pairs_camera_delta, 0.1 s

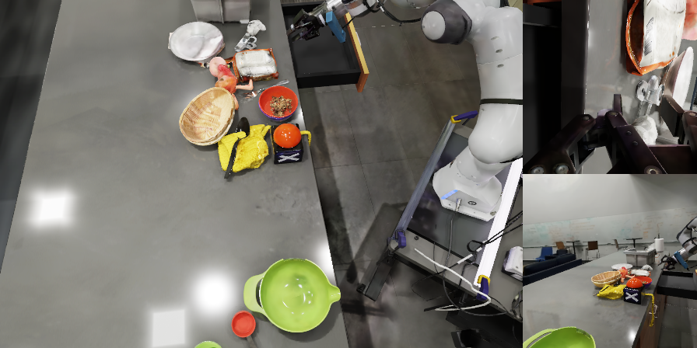R 118 -537 1350, -81 40 42, -55 -26 -80, 39. Camera 1033, 0 -45 -89

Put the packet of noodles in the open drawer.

position x=-15 y=+7 z=+1 rotation rx=-1.0 ry=-2.0 rz=-3.6 grip=-1
